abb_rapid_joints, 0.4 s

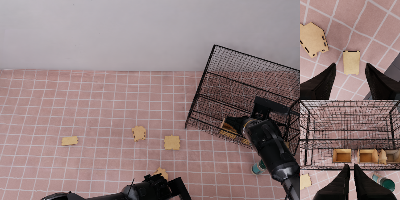R joints 10 79 -59 -21 51 43, 330 -288 187, 43 -17 -88, -38 -93 0, 9. L joints -67 108 -65 -2 49 1, 134 -17 31, 0 1 -100, -92 -39 0, 52. Camera 18 8 939, 47 0 -88, 0 -100 1
T_ROB_R: MoveAbsJ [9.9,78.7,-58.6,-20.7,50.6,43.4], vmax, fine, tool0;
T_ROB_R: g_MoveTo 8.9;
T_ROB_L: MoveAbsJ [-67.1,108.1,-65.1,-2.4,49.3,1.0], vmax, fine, tool0;
T_ROB_L: g_MoveTo 52.0;

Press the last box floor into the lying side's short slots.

T_ROB_R: g_MoveTo 8.3;
T_ROB_L: MoveAbsJ [-67.5,110.6,-64.3,-2.4,46.1,0.4], vmax, fine, tool0;
T_ROB_L: g_MoveTo 41.5;
